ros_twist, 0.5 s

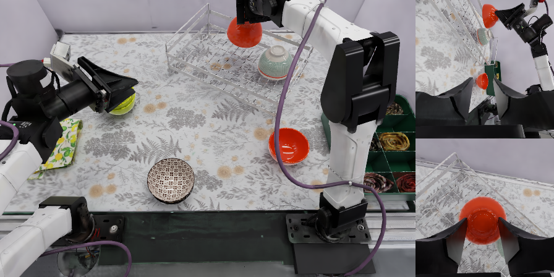R 567 -128 212, 84 19 -51, 21 -98 -2, 54. L 276 172 239, 76 -61 -22, -6 -41 91, 37. Camera -136 -8 706, 50 0 -87, 0 -100 0

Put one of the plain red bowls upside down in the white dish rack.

right_twist: {linear: {x: 0.034, y: 0.011, z: -0.069}, angular: {x: -0.07, y: 0.19, z: 0.01}}
right_gripper: {position: 0.013}
left_twist: {linear: {x: 0.000, y: 0.000, z: 0.000}, angular: {x: 0.00, y: 0.00, z: 0.00}}
left_gripper: {position: 0.038}
